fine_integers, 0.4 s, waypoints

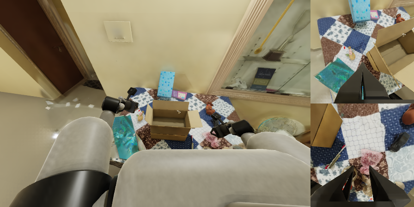R 383 -345 135, 32 15 -93, 40 -92 -1, 40. L 497 183 266, 54 -42 -73, -50 -86 12, 0. Base. Camera 63 60 746, 70 0 -72, 0 -100 0
38277,-34481,13467,-29498,-6075,-5406,4007,49723,18330,26622,25998,-6341,9561,0,0,0,0

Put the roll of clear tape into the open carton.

38275,-34486,13466,-29495,-6050,-5398,3982,49725,18309,26632,25987,-6351,9571,0,-1304,1568,-359
